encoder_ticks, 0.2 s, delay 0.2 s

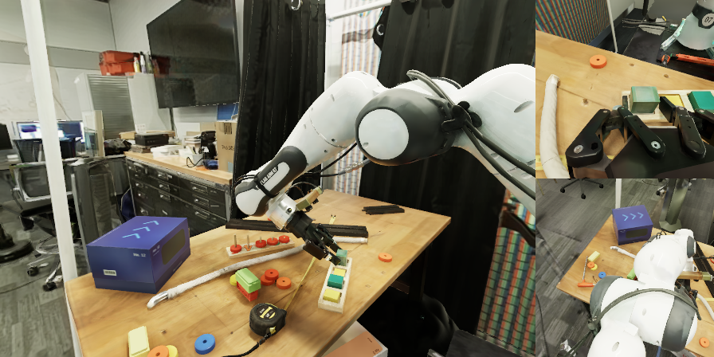R joints 9 43 -15 -85 -13 77 -26, 481 -116 31, -77 -32 -55, -40 92 1, 49. Camera 127 471 426, 71 -66 -24, -68 -73 -3
2156,2540,1877,1085,1901,2919,1748,49

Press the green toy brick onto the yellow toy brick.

2176,2460,1882,1091,1941,2930,1826,49
